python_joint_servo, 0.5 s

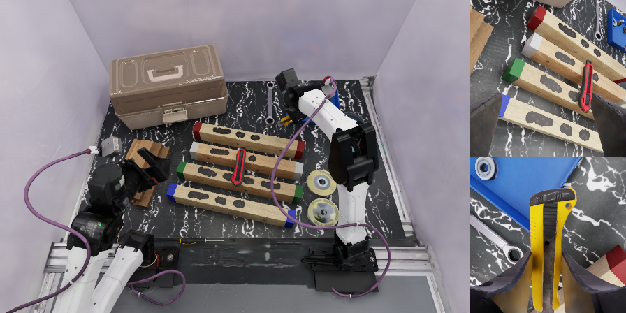R joints 21 120 104 -51 34 78, 482 -195 123, 49 -41 -77, -83 -49 -27, 29. L joints -14 23 43 -41 -5 -36, 198 250 253, 92 -14 -36, 7 -85 52, 91. Camera -179 11 947, 51 2 -86, 1 -100 -2
right.servo_j([0.361, 2.099, 1.807, -0.892, 0.588, 1.368])
right.gripper.move(0.029)
left.servo_j([-0.244, 0.399, 0.749, -0.722, -0.081, -0.622])
left.gripper.move(0.091)

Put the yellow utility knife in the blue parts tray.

right.servo_j([0.254, 2.257, 2.043, -0.879, 0.622, 1.602])
right.gripper.move(0.000)
